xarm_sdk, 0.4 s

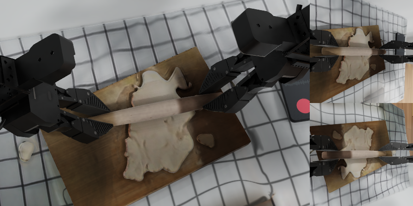R 433 -100 48, 0 56 -83, 100 0 0, 21. L 434 83 47, 0 -57 -82, -100 0 0, 21. Camera 161 55 765, 36 -8 -93, -22 -98 0
right.set_servo_cartesian([433.4, -99.6, 47.7, 179.7, -34.2, 90.4])
right.set_gripper_position(165)
left.set_servo_cartesian([434.3, 83.2, 46.6, 179.8, -34.8, -89.7])
left.set_gripper_position(167)

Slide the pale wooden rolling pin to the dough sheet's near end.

right.set_servo_cartesian([398.3, -100.5, 48.8, 179.7, -34.3, 90.3])
right.set_gripper_position(125)
left.set_servo_cartesian([398.1, 82.4, 47.5, 179.7, -34.9, -89.7])
left.set_gripper_position(125)
